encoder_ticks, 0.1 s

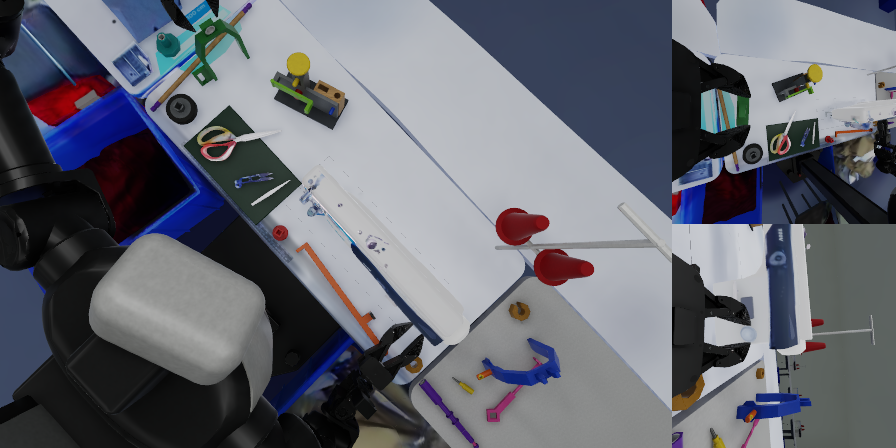R joints -145 -145 -153 -74 -30 -70 -15, 264 -354 79, 100 -4 0, -4 -99 -11, 33. L joints 60 114 25 -54 51 -39 -79, 415 492 234, -7 -46 -88, -99 14 0, 53. Camera 263 -78 1104, 5 5 -100, 71 -70 0
394,398,304,1207,1701,1255,1872,33,2726,3343,2330,1432,2623,1608,1152,53

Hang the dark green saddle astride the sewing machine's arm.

415,385,227,1204,1866,1309,1782,0,2726,3343,2330,1432,2623,1608,1152,52
